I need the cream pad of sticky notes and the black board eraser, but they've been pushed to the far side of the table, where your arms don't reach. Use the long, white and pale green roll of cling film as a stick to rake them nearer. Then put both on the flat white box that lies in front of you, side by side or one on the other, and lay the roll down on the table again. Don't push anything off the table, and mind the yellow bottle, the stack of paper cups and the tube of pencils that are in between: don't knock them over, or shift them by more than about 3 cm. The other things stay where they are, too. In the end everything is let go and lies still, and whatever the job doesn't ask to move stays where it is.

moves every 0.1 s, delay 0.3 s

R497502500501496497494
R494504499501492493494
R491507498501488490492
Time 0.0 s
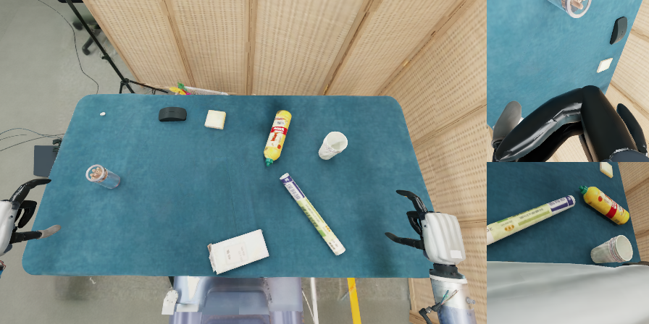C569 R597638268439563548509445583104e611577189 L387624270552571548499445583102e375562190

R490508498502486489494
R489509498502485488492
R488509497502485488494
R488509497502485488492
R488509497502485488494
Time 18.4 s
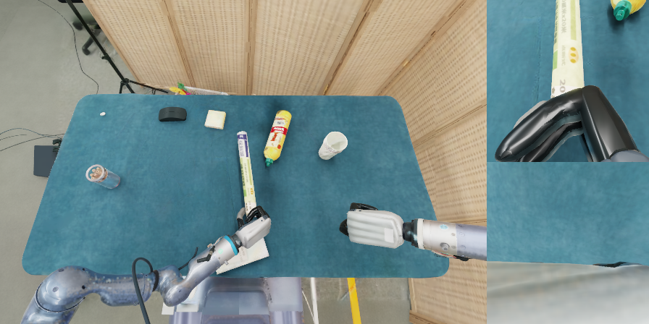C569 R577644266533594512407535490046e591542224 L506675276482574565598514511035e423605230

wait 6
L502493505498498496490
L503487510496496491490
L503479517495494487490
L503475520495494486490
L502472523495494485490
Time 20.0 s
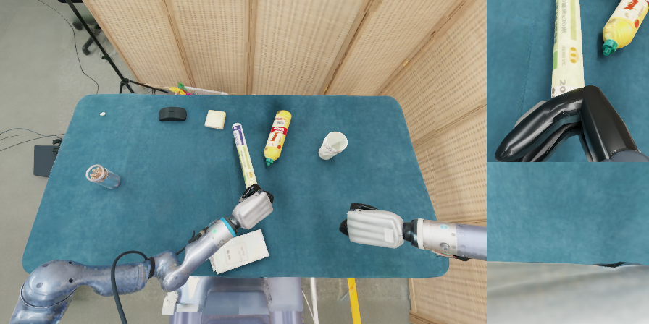C569 R577644266533594512407535490046e591542224 L507660288501586551596484525035e420600232

L491471528494493485490
L489472529494493484490
L486475530494493485490
L484476532494493485490
L482480531494493485490
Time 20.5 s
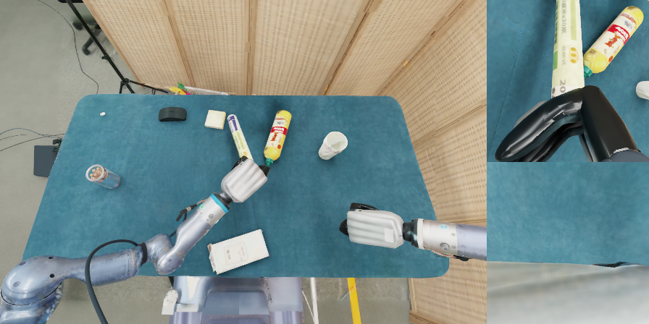C569 R577644266533594512407535490046e591542224 L504645301522589541583461540035e417596234

L481484530495493487490
L487489521497495491490
L486490521496495491490
L483489525494495488490e501493505
L483490523496495491490
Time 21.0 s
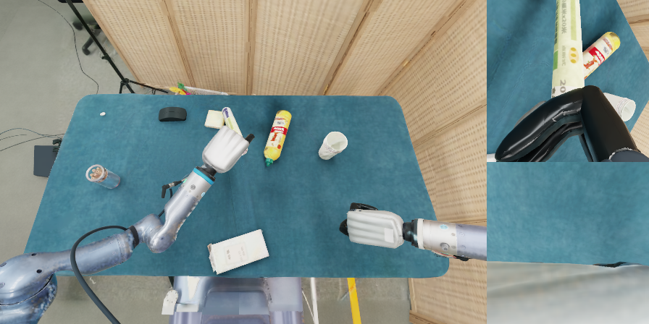C569 R577644266533594512407535490046e591542224 L496635316541584535564446554035e415593235

L483491521497495492490
L482491524495495488490
L482492523496495491490
L484496520497496493490
L484500519496496492490
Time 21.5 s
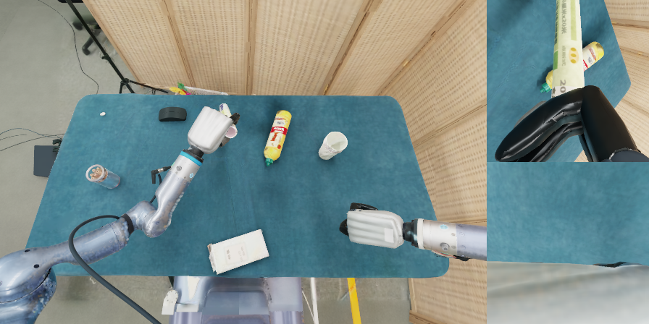C569 R577644266533594512407535490046e591542224 L489630326555577531548440564035e415591237

L484501518497496493490
L492501510498498495490
L495504507499499498490
L495507507499499498490
L494508506499499499490
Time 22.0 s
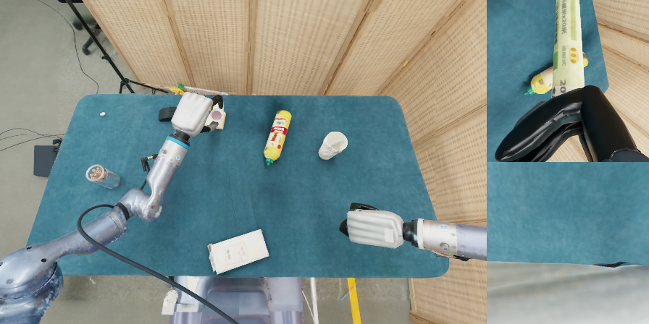C569 R577644266533594512407535490046e591542224 L480628336564570531534438571035e418591238

L496507505499500499490
L497506505499500499490
L497505504499499499490
L497505503
L496506504499499499490
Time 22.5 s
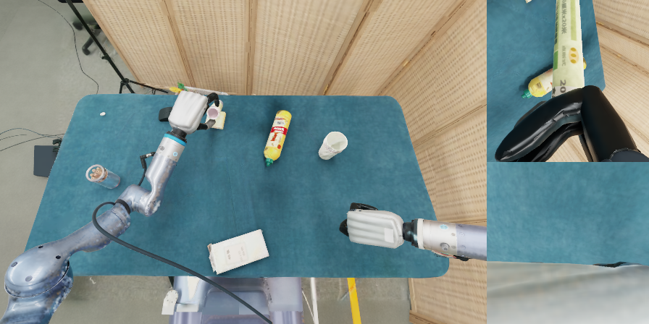C569 R577644266533594512407535490046e591542224 L478630340567568530531438572035e421593238

L498504503
hold
hold
hold
hold
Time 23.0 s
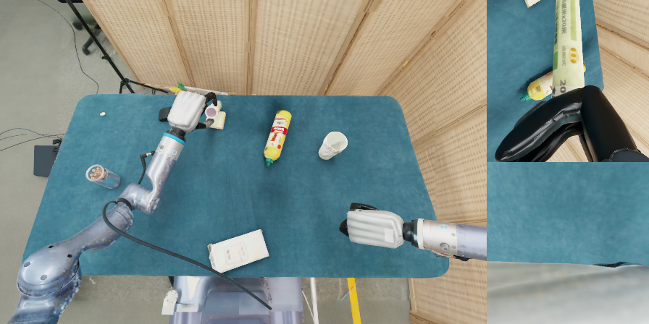C569 R577644266533594512407535490046e591542224 L476632341567568530529439574035e424594238

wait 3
L499502495501500499490
L498503491
L496503483
L495501478
L491500472
L491499468
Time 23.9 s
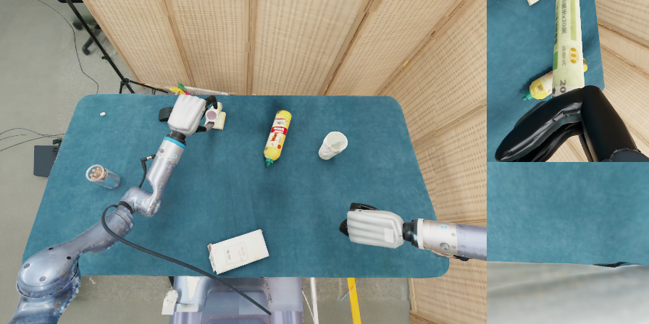C569 R577644266533594512407535490046e591542224 L476633339568567531529438573035e423595237

L492499478
L492500478
L492500470
L493501476
L493501477
